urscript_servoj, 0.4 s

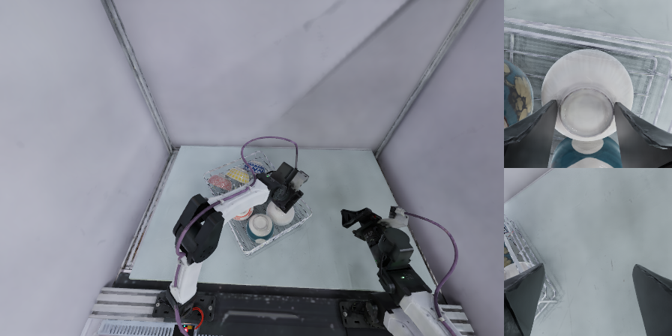R joints 10 33 14 5 10 33, 277 -274 156, 97 -2 -23, -14 -86 -49, 84. L joints -43 116 93 -33 2 5, 356 -32 103, 38 -41 -82, -74 -67 -1, 55. Camera -83 70 830, 65 3 -76, 4 -100 -1
servoj([0.1712, 0.5805, 0.2380, 0.0904, 0.1711, 0.5689]) # right
rq_move(0) # right
servoj([-0.7438, 2.0327, 1.6260, -0.5845, 0.0371, 0.0856]) # left
rq_move(89) # left

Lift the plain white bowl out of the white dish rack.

servoj([0.1793, 0.6129, 0.2519, 0.1557, 0.1194, 0.5496]) # right
rq_move(16) # right
servoj([-0.7419, 2.0248, 1.6682, -0.6749, 0.0380, 0.0863]) # left
rq_move(145) # left
